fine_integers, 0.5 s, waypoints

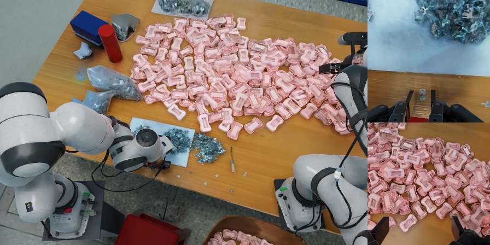R 348 -530 407, 47 1 -88, 1 -100 0, 90. L 126 126 20, 0 0 -100, -18 -98 0, 28. Camera -227 12 1225, 43 -1 -90, -3 -100 0
34813,-53015,40742,-30437,-182,-7603,8960,12615,12567,1957,31258,-2818,5,2776

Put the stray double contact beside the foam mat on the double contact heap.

34813,-53016,40744,-30437,-182,-7604,8960,12664,12163,1367,31248,-2984,-30,2789
